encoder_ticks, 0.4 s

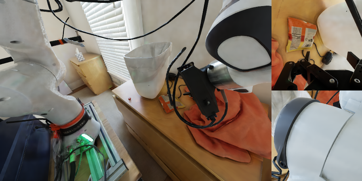R joints -23 22 -22 -114 48 98 -61, 463 -220 158, 18 73 -66, 8 66 75, 89. Camera 120 -393 430, 40 68 -61, 79 -60 -16
1783,2294,1793,750,2595,3160,1353,89

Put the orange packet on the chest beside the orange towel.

1781,2306,1790,760,2580,3146,1349,89
